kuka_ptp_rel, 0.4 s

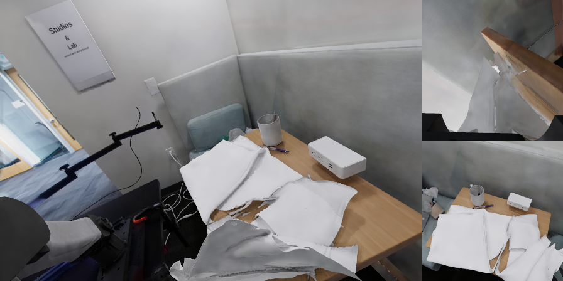R joints -66 138 69 -7 -78 53, 300 -253 113, 91 35 -21, -38 53 -76, 48. Camera 307 -357 477, 12 87 -47, 87 -32 -37

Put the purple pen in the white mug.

PTP_REL {A1 -8.16, A2 -10.64, A3 -10.07, A4 -3.57, A5 2.57, A6 -10.94}
GRIP(47.7)
